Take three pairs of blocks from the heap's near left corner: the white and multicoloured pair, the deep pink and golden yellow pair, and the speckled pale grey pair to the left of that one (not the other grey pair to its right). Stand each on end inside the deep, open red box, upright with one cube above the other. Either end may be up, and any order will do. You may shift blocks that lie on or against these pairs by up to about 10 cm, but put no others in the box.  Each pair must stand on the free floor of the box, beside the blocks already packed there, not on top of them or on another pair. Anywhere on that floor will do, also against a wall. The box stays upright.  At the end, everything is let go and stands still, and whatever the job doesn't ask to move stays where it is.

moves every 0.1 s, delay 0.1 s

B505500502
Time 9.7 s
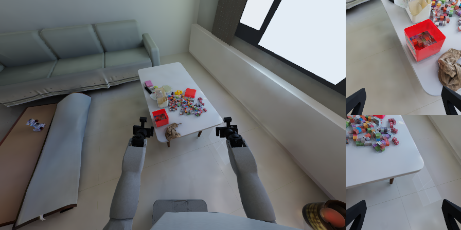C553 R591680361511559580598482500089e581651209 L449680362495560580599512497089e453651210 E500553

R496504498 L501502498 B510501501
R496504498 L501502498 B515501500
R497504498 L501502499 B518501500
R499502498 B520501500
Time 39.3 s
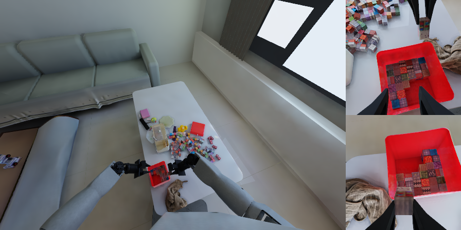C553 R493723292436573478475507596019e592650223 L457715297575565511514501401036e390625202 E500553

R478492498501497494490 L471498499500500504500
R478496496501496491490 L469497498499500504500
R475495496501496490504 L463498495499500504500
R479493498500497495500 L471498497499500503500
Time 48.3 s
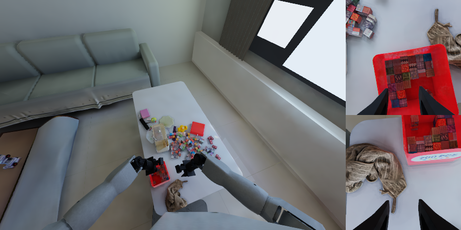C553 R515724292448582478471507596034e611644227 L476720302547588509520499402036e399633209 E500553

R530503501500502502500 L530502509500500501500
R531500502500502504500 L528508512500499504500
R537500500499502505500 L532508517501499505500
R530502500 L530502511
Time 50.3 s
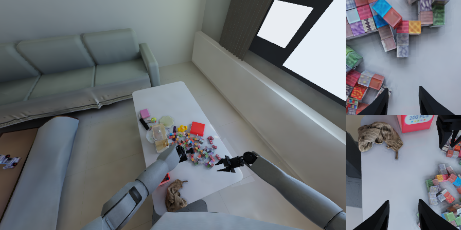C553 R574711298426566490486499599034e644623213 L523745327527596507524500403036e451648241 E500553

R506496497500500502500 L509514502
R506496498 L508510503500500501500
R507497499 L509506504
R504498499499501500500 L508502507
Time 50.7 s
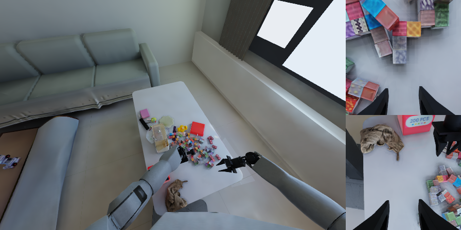C553 R575709298424565490486499599034e645622212 L524751326526596505525499403036e456648242 E500553

R501499498 L507502506
R500500497 L505504504
R501500498 L505505503
L505504503
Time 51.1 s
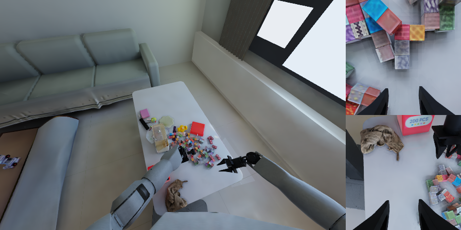C553 R575709297424564490486499599034e646621212 L525753327526597506525499403036e459648244 E500553

L505500503
L505498504
L504497504
L504497504
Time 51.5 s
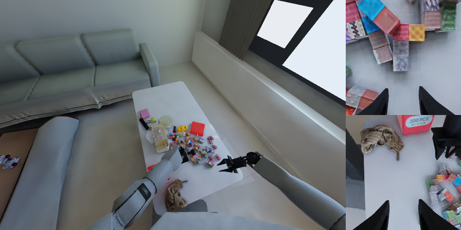C553 R576709297424564490486499599034e646621212 L526754327526597506525499403036e460648244 E500553

L505497503
L505497503
L503498503
L502498502
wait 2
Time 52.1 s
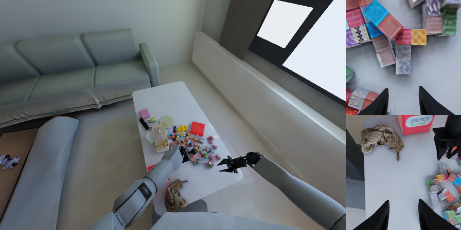C553 R576709297424564490486499599034e646621212 L526754327526596506525500403036e461648245 E500553

hold
L500505499
L501510499
L504514499
L506513500
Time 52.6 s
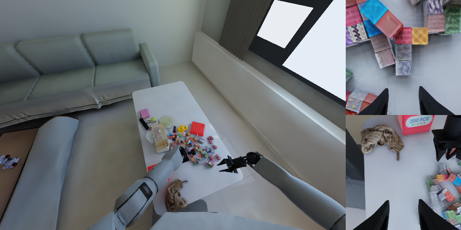C553 R576709297424564490486499599034e646621212 L526756327526596507524500403036e462648245 E500553

L506510501
L505506502
L504505502
L505505502
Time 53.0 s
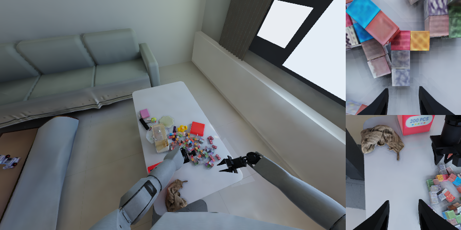C553 R576709297424564490486499599034e646621212 L528760327525597506524500403036e467647247 E500553

L507504502
L508502502
L507501502
L504500502
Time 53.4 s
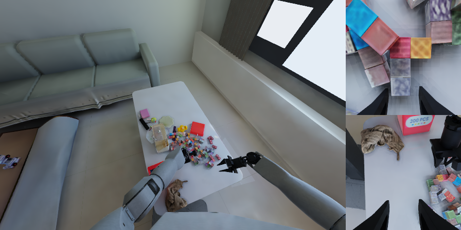C553 R576709297424564490486499599034e646621212 L530762328525597506524500403036e470646249 E500553

hold
hold
hold
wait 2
L500500500500499499476
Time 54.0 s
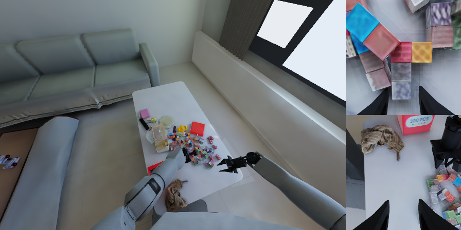C553 R576709297424564490486499599034e646621212 L530762328526596506524500403036e471646249 E500553

L501500500500499499476
L500501499500500500487
L500501498500500500494
L500501498500500500494
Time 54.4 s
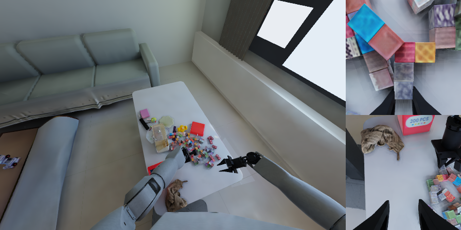C553 R576709297424564490486499599034e646621212 L530762329526596507525500403019e470646249 E500553

L500501499500500500494
L498499499500500500504
L496497498500500500490
L494488497500500500504
L489483494
L486477490500501496500
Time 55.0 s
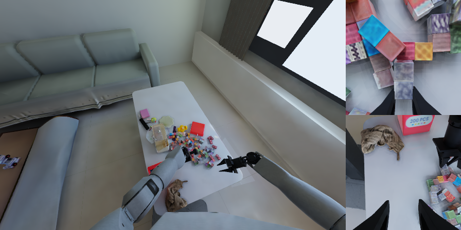C553 R576709297424564490486499599034e646621212 L531758329527596508525501403019e467647247 E500553

L484475486501501492490
R495501501500500501500 L481478478502502487490
R491501502500500502500 L477482473503502484504
R478502505500500505500 L476486470503502484500
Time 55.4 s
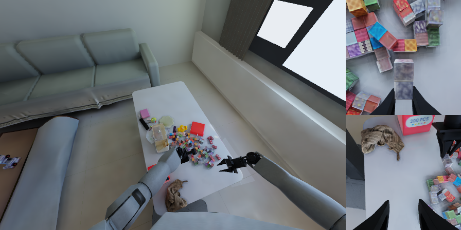C553 R575709297424564490486499599034e645622212 L528745324544589511522501402019e451650236 E500553

R466503507499500508500 L476488470502502484500
R470502507500500507500 L485493478501501489490
R468502508500499507500 L488492483501501491490
R466503509499499508500 L490489482502502490504
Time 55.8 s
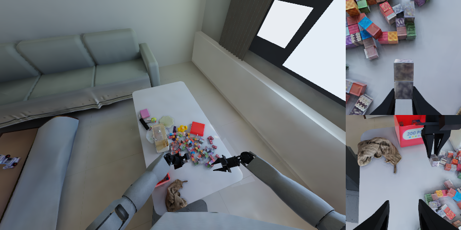C553 R564710299418557489486499599034e639628214 L520742315559580512521499402019e439650224 E500553

R464504512499500508500 L490484484502502487500
R457503511500500509500 L483488482502501488500
R457503508499500509500 L482491479501501489490
R461504509499500509500 L485491477501502489490
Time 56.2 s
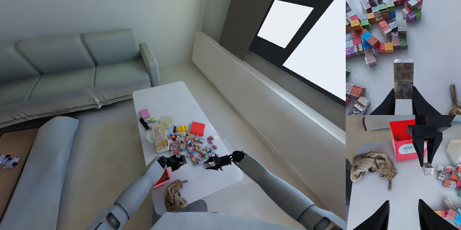C553 R553711302414549488486499599034e631634218 L518735311572569514518500402019e434649218 E500553

R461506507500500507500 L487488479502502488504
R462507506500500505500 L487487482502502488500
R464507503500500504500 L487490483501502490500
R470508502 L490495487501501494490
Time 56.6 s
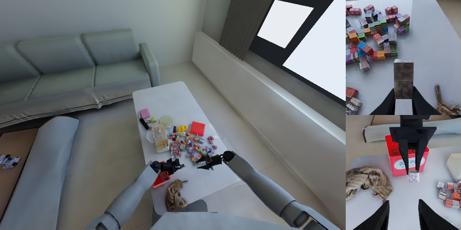C553 R539714303410541487486499599034e622639221 L514730304582555513516500401019e428648211 E500553

R477507500 L494497492501500496490
R482507500 L496497494500500497504
R486506500 L497497496500500497500
R489505501 L496498497
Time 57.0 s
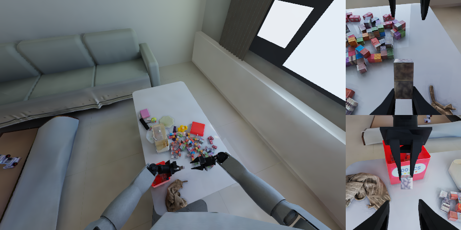C553 R531716303409540487486499599034e616642222 L513728302586550513515500401019e426647209 E500553

R490503501 L496499497500501499490
R490503500 L497500497
R491503500 L497500499500500500504
R491503500 L498500499
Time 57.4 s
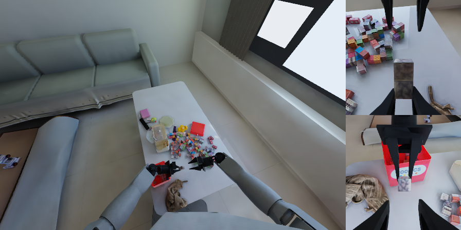C553 R527717303409540488486499599034e614643222 L512728301586548513514501401019e426647208 E500553

R491504500 L498500499
R493503501 L498500499500500500490
R496501501
R498500502 L499500500500500500504
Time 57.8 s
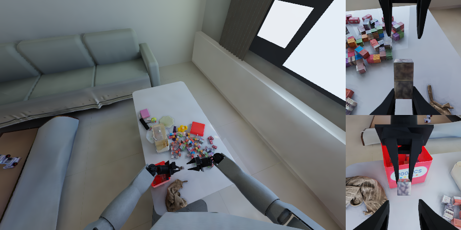C553 R525718302409539487486499599034e612644222 L512728301586549513515501401019e425647208 E500553

hold
hold
L500500500500500500490
hold
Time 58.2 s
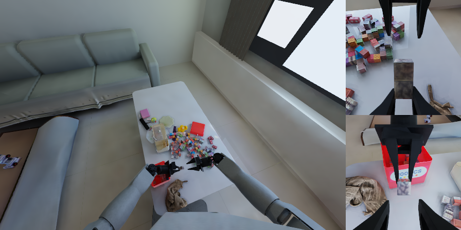C553 R525718303409539488486499599034e612644222 L512728301586549513515500401019e425647208 E500553

L500500500500500500504
hold
hold
L500500500500500500490
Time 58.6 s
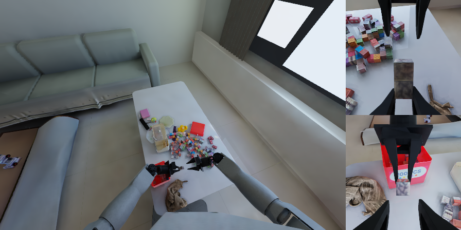C553 R525718303409539488486499599034e612644222 L512728301586549513515500401019e425647208 E500553

hold
R496502499500500501500 L500500500500500500504
R492505498
R485508497
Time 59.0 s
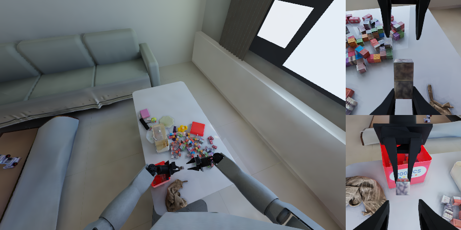C553 R524719303409539488486499599034e611644223 L512728301586549513515500401019e425647208 E500553

R480510497499499501500 L500500500500500500490
R480508498
R483506499 L500500500500500500504
R490503500
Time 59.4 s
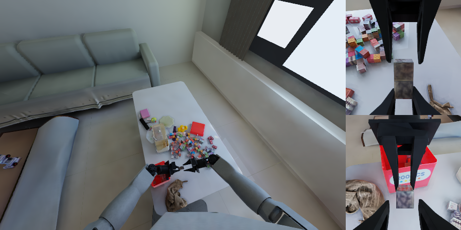C553 R517723301409539487485500599034e606646224 L512728301586549513515500401019e425647208 E500553

R495502500
L500500500500500500490
hold
R501500501500500500478 L500500500500500500504
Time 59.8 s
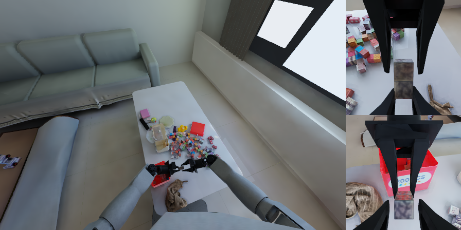C553 R515724301409538487485500599034e605647224 L512728301586549513515500401019e425647208 E500553

R501500501500500500478
R501500501500500500488
R500500500500500500493 L500500500500500500490
R500500500500500500493
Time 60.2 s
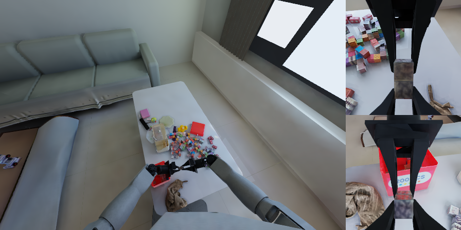C553 R515724301409538486485500599019e605647224 L512728301586549513515500401019e425647208 E500553

R500500500500500500493 L500500500500500500504
L500500500500500500518
L500500500500500500517
L500500500500500500512
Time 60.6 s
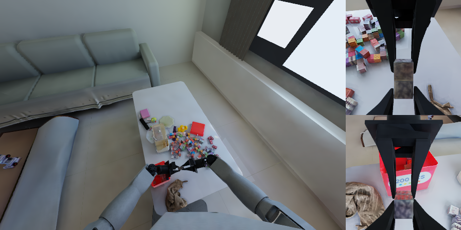C553 R515724301409538486485500599019e605647224 L512728301586549513515500401034e425647208 E500553

hold
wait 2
L493496499
L486492498
L473489497
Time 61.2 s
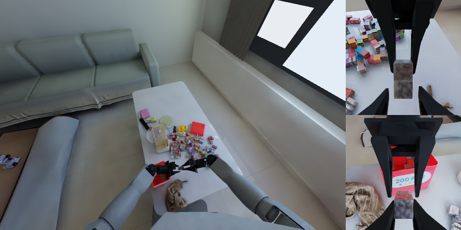C553 R515724301409538486485500599019e605647224 L511727301587548513515501401035e424646208 E500553

L464489496499500502500
L465491496
R494499499501499497490 L465494496499500504500
R488498498502499495490 L464494496499500505500
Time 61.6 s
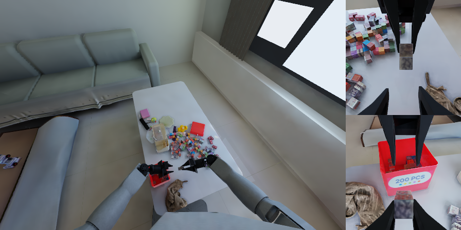C553 R515725301409540487485500599019e605647224 L497722300585550513515500401035e415642204 E500553

R484496496502498495490 L463493496499500505500
R489496498 L473497498500500503500
R484497496501498495490 L473498498500500503500
R476497496503497491490 L471497497499500504500
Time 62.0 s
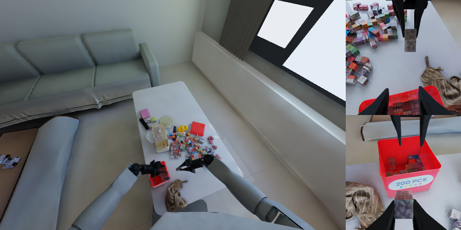C553 R511724300412546486484499599019e604647224 L486720300583555514515501401035e407638203 E500553

R467493494504496490490 L465495496498501505500
R475491498503497495490 L472498498499500504500
R476492499502497495490 L471497501500500504500
R475496496503497491490 L469497497499500504500
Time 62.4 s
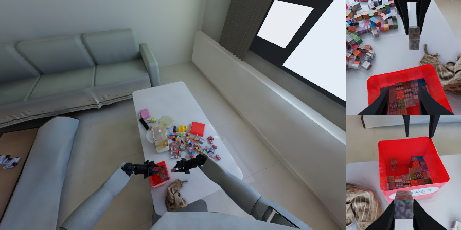C553 R500723298419557484479498598019e601648225 L473718299580559513515501401035e400633202 E500553

R470494497504497489490 L464495496499500504500
R474491497503497495490 L472498497499500504500
R473491497503497495490 L472498499499500504500
R473495496503497491490 L469497498499500504500
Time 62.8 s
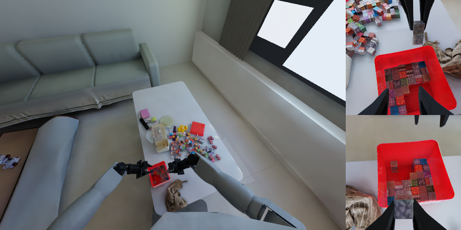C553 R491722296427566483475497597019e597648227 L463717298577563512515501401035e395629201 E500553

R469494497504497489490 L464495497499500505500
R474491499503497495490 L472497498499500504500
R472490498503497495490 L472497499499500504500
R473494496503497491490 L471496498499500504500
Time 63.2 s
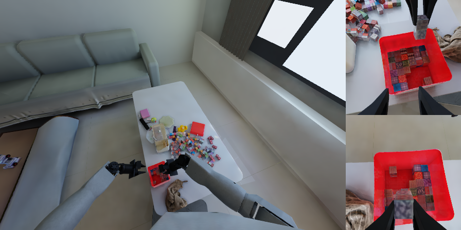C553 R481720294436575484471496596019e590649231 L451715299573567512515501401035e389624200 E500553

R470494497503497489490 L464496496499501505500
R474492498502497495490 L473498497499501504500
R473493498503497495490 L472496500500500503500
R477499497503497491490 L473496499500500503500
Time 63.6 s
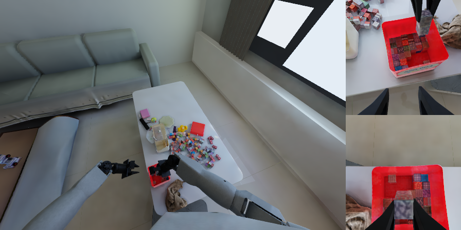C553 R472719292446582484467496594019e584650235 L441714297570571511514501401035e384619200 E500553

R479500498502498491490 L473498496499500503500
R478495498502498495490 L475499498499500504500
R483500499502498496490 L482498499
R489507499501499496490 L487499498
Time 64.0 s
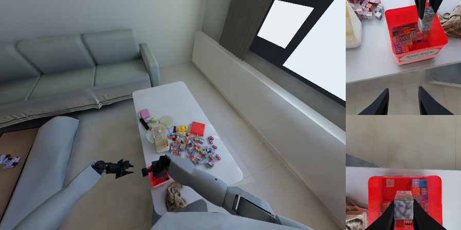C553 R465719291455588486464497593019e577649239 L432713297567573510514501401035e381616200 E500553

R493510499501499496490 L490499498499500501500
R494508499501499497490 L491500499
R495505500 L493499500
R496504500 L495500500
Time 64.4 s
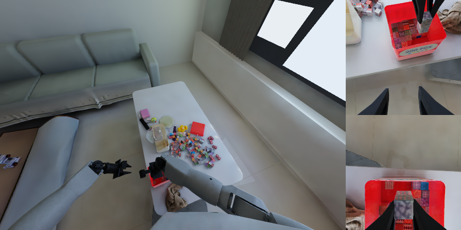C553 R462723291460590486463498593019e573649240 L428712296567574510514501401035e380614200 E500553

R498506500500500499490 L497500499
R500508500
R500507500
R499503500
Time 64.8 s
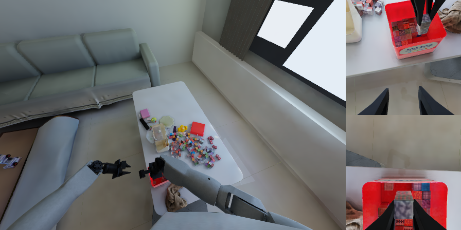C553 R462725291461591486463498593019e571649240 L428712296567574510514500401035e380614200 E500553

hold
hold
hold
R499507500502500500490
R499515500503500499490
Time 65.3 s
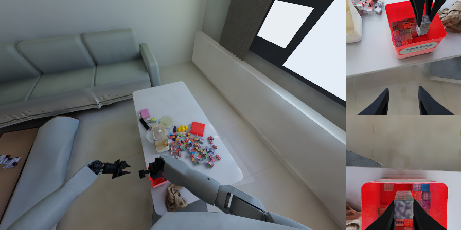C553 R462726291460591487463498593019e571649240 L428712296567574510514500401035e380614200 E500553

R500528498503499498490
R499535498503499498490
R499527497
R499526497
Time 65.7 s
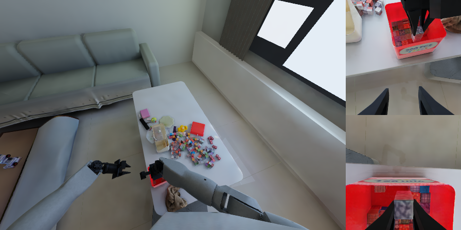C553 R462736292462592491463494593019e567649240 L428712296567574510514500401035e379614200 E500553

R498527498
R499522498500501499490
R499517498
R498516498
